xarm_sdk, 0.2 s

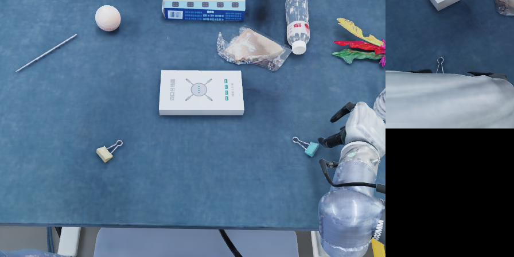R 348 -253 74, 38 54 -75, 85 -52 6, 46, tips -17 97 110, -35 136 128, -33 76 79, -49 76 68, -62 75 55. L 363 455 196, 52 -38 -76, 85 12 52, 104, tips 9 67 133, 21 161 136, 30 74 94, 41 75 75, 56 74 64. Camera -4 2 715, 47 2 -88, 5 -100 0
right.set_servo_cartesian([348.4, -253.0, 73.9, 175.7, -41.4, 61.3])
right.set_gripper_position(386)
right.move_thumb(-17.2, 96.8, 110.5)
right.move_index(-34.8, 135.7, 127.7)
right.move_middle(-33.5, 76.3, 79.4)
right.move_ring(-48.8, 76.5, 68.4)
right.move_little(-62.3, 74.9, 55.4)
left.set_servo_cartesian([363.3, 454.9, 195.6, 145.7, 22.9, 83.3])
left.set_gripper_position(850)
left.move_thumb(8.8, 66.5, 133.5)
left.move_index(21.5, 160.6, 135.8)
left.move_middle(29.7, 73.6, 94.3)
left.move_ring(41.2, 75.1, 74.9)
left.move_little(56.3, 73.6, 64.2)

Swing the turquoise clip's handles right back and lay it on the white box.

right.set_servo_cartesian([348.1, -246.3, 65.1, 177.5, -41.7, 59.6])
right.set_gripper_position(365)
